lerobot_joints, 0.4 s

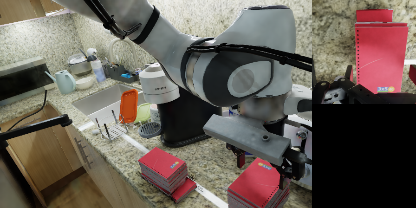R joints -10 36 -5 -103 4 139 -18, 635 -161 116, 0 0 -100, -1 100 0, 88. Camera 302 -333 498, 48 76 -43, 77 -60 -20
{"j1.pos": -10.0, "j2.pos": 35.7, "j3.pos": -4.7, "j4.pos": -102.9, "j5.pos": 3.7, "j6.pos": 138.8, "j7.pos": -18.3, "grip.pos": 100}

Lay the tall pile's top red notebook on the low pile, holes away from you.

{"j1.pos": -9.9, "j2.pos": 35.7, "j3.pos": -4.7, "j4.pos": -104.6, "j5.pos": 3.7, "j6.pos": 140.5, "j7.pos": -18.3, "grip.pos": 100}
